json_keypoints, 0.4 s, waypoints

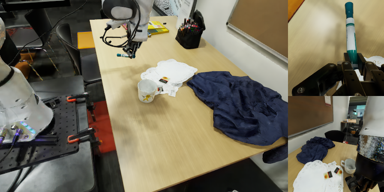R 465 198 157, -3 30 -95, 83 54 15, 19. Camera 264 -463 581, 28 63 -72, 94 -34 6
{"arm": {"points": [468.2, 161.2, 271.6, 449.0, 187.3, 154.4, 481.1, 208.0, 160.2]}}

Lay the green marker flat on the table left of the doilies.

{"arm": {"points": [447.9, 229.6, 183.0, 435.8, 292.0, 80.7, 455.7, 294.0, 81.5]}}
